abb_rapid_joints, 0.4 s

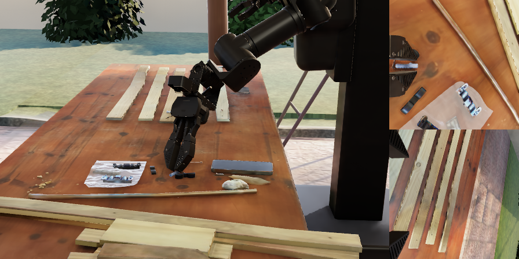R joints 26 -21 -75 -154 1 74 94, 268 -453 255, 75 29 -60, 37 -93 1, 108. L joints 100 92 74 -70 129 17 40, 388 785 23, 20 53 -82, 85 -51 -12, 18. Camera 254 2121 516, 6 -96 -29, -100 -7 1
T_ROB_R: MoveAbsJ [25.9,-20.9,-75.0,-154.1,1.2,74.0,94.4], vmax, fine, tool0;
T_ROB_R: g_MoveTo 107.8;
T_ROB_L: MoveAbsJ [100.1,92.3,74.4,-70.2,129.4,17.1,39.8], vmax, fine, tool0;
T_ROB_L: g_MoveTo 17.8;

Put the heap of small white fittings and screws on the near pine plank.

T_ROB_L: MoveAbsJ [100.4,92.7,74.2,-69.8,129.5,16.8,39.5], vmax, fine, tool0;
T_ROB_L: g_MoveTo 0.0;
